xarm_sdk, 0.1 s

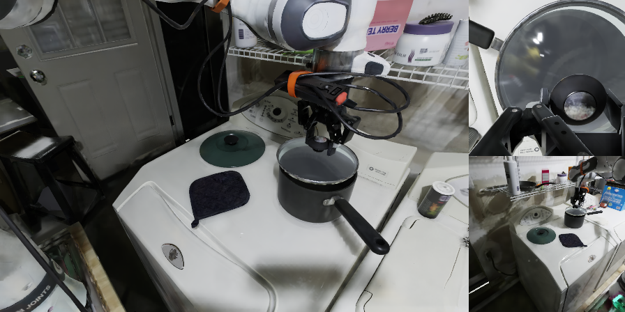R 614 -249 179, -1 1 -100, 13 99 1, 55. Camera 162 -469 500, 53 62 -58, 73 -68 -6
arm.set_servo_cartesian([614.1, -249.3, 179.4, 179.6, -0.7, 172.6])
arm.set_gripper_position(561)

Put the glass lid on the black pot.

arm.set_servo_cartesian([623.0, -252.2, 166.3, 180.1, -0.2, 172.0])
arm.set_gripper_position(154)
